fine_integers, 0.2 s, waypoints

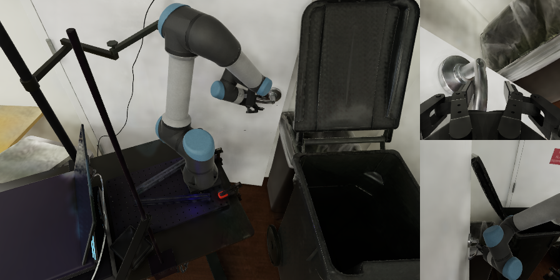R 422 239 110, 85 -3 -53, -42 -63 -65, 45. Camera -208 -623 1014, 25 61 -75, 93 -38 0
42206,23926,10992,-21959,10709,-12424,4478

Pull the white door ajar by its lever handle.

41495,22704,10992,-21974,10634,-12389,4485
